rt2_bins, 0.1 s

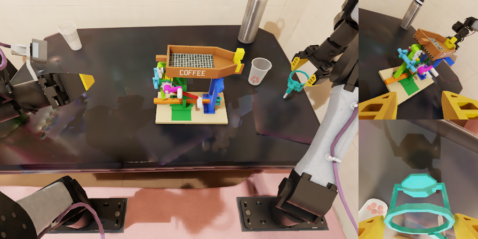R 420 -422 86, 3 23 -97, -93 -35 -11, 62. L 247 221 237, 62 -77 -17, -59 -59 55, 37. Camera -81 11 547, 57 -1 -82, -1 -100 0

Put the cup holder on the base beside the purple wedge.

0 128 128 127 129 129 128 197 128 128 128 128 128 128 156
